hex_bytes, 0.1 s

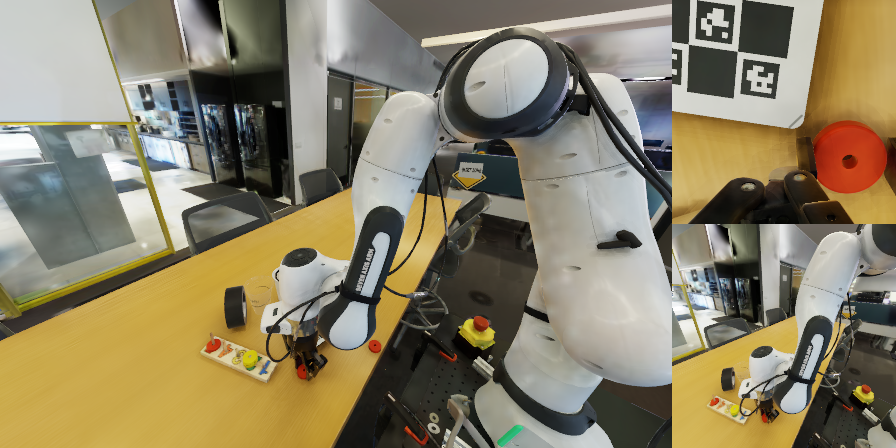R -65 595 375, 0 100 -1, 76 0 -65, 36. Camera 609, 1 43 90, 100 -3 0

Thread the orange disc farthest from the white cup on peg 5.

7E57D375B8057FD83AFF4
